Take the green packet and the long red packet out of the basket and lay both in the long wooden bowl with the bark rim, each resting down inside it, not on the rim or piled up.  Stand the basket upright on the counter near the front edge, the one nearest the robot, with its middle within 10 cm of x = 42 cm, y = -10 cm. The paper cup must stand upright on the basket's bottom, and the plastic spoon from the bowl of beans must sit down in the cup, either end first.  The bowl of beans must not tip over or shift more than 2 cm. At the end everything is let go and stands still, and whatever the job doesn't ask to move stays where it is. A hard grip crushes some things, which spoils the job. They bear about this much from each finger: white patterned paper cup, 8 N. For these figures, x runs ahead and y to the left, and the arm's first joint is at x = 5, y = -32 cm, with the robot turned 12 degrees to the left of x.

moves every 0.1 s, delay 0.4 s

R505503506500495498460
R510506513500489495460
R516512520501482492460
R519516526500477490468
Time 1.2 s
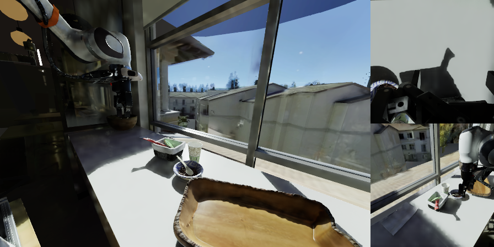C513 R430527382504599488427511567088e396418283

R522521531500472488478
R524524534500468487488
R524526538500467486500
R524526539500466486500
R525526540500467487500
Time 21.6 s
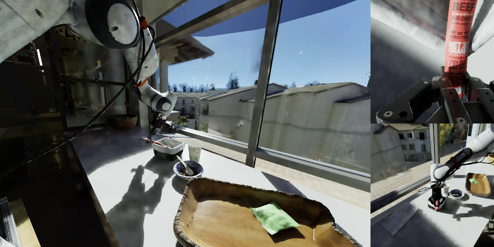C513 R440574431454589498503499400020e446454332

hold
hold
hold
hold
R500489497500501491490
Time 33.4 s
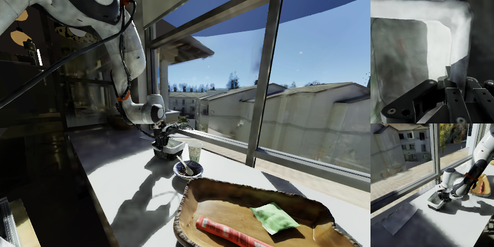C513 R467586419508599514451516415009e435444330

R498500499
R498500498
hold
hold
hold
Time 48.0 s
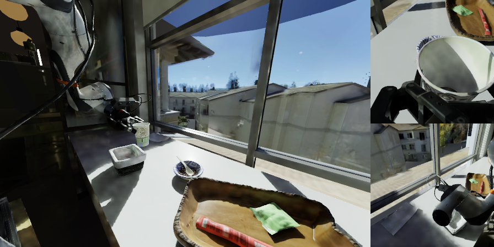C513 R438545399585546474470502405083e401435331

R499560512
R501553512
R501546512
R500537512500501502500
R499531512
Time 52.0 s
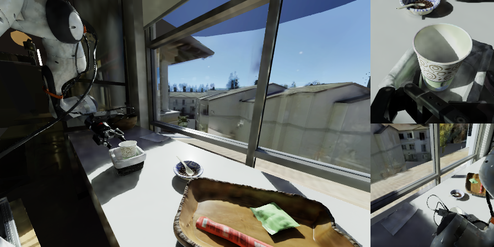C513 R411562401576558470462502407075e398444340

R591508502512514518500
R587509506512514518500
R584514508513514518500
R584519511514514518500
R581533512514514518500
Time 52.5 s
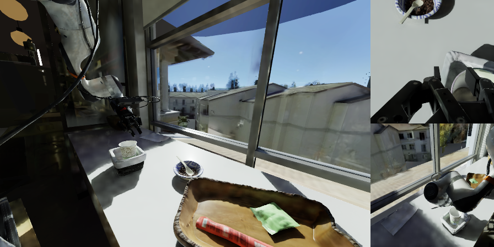C513 R446553405550581469441505419040e412433326

R579548513514513517500
R568562511512511515500
R559569508510509512500
R543566504506507506500
R532559501503504500500
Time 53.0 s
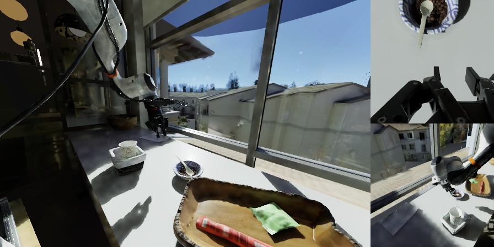C513 R475558406526593476427503432040e424435325

R516549498501502500500
R507542494500500500500
R506528496
R507517498
R508509500
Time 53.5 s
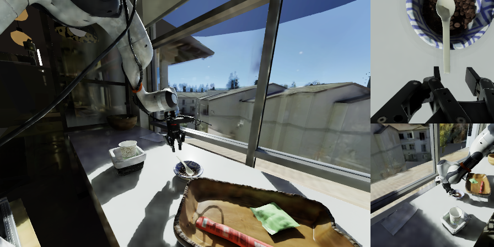C513 R490580403515597480421499439040e437445330

R509506501
R509506501
R509506500
R507506500
R505506500
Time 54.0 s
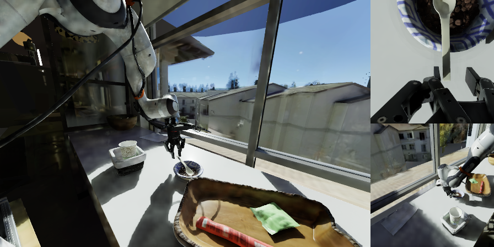C513 R490584403514597480421498439040e439448332

R502504500
R501502501
hold
hold
hold
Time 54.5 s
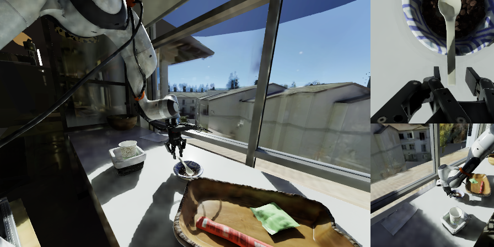C513 R492586403516597480421500438040e439449332

hold
hold
hold
R499500499499500500460
R499500499499500500460
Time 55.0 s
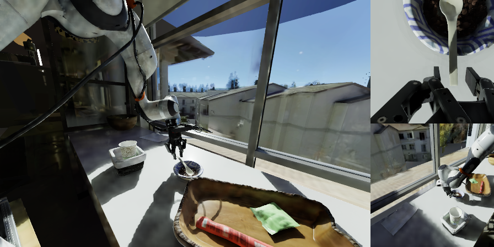C513 R492586403516597481421501438040e439449332

R499500499499500500462
R499500499499500500473
R499500499499500500483
R499500499499500500490
R499500499499500500490
R499499500500500500490
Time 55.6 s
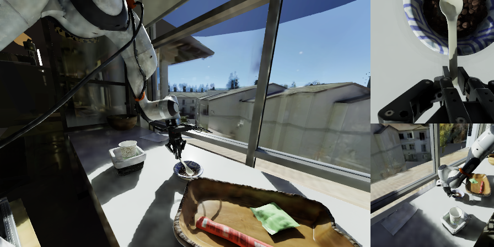C513 R492586403516597480421501438010e439449332

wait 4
R495485496500500502490
R491471492499499504490
R484450492502496508490
R477434492505493511490
R469421491509489515490
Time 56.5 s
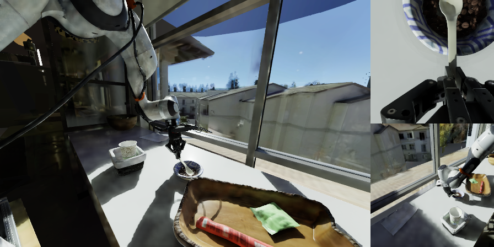C513 R492586403516597480421500438010e439448331

R461415487512487517490
R456413485513486518490
R455414483513485518490
R450419483514484519490
R446424485515484519490
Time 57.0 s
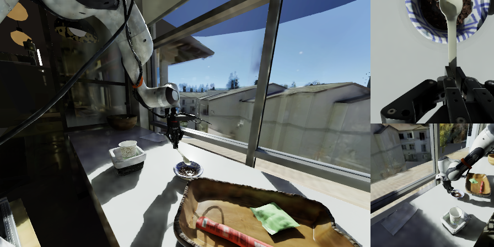C513 R485565405505599487426495433010e435439323

R437435486516484519490
R430444487517484519490
R421459487517484518490
R417470487517485517490
R414481487516486517490
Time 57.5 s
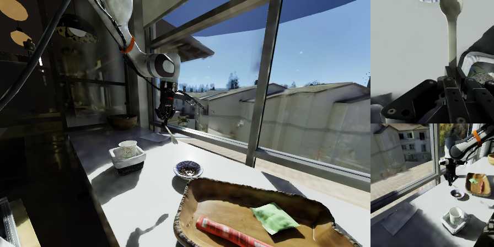C513 R465531404478597504443491418010e421425306

R413488487516487516490
R417497492516488515490
R421503497516489514490
R442523498513493510490
R462540497509496506490
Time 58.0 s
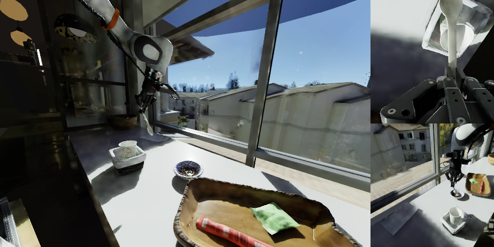C513 R432520404453587515462495408010e408420298

R485554497506499502490
R499561498505501501490
R506563500504501500490
R508562501504502500490
R507556501504502500490
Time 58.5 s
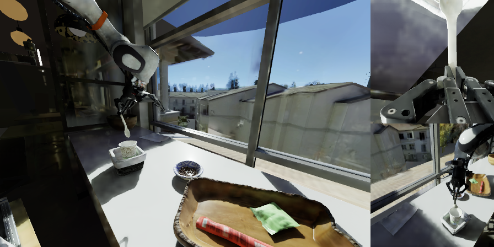C513 R412528403442580517471499404010e405420297

R505550501503502500490
R504541501503501499490
R504534502503501499490
R504522501503501499490
R504512501503502499490
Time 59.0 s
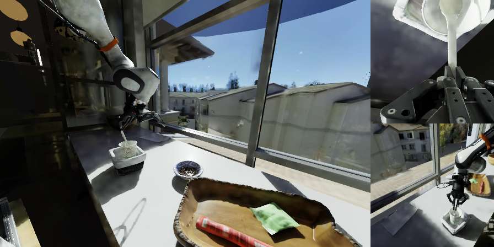C513 R413549402441579517471499404010e413423304

R504504500502502499490
R505499499
R505499499502502498490
R505499499502502498490
R505499499502502498490
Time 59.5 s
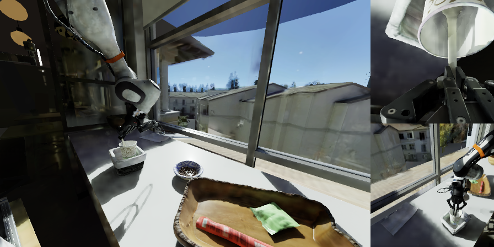C513 R413557401440578516471498404010e418425309

R505499499502502498490
R505499499502502498490
R505499499
R504500498
R502500496
R501501496
R500501497
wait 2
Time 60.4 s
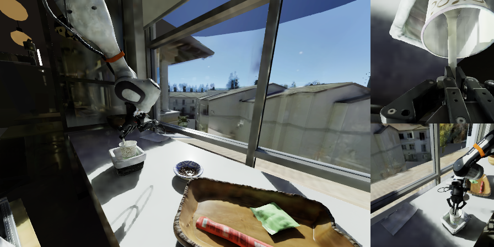C513 R414556402441579519470500405010e418425309

hold
hold
hold
R500500501500500501530
R500500501500500501530
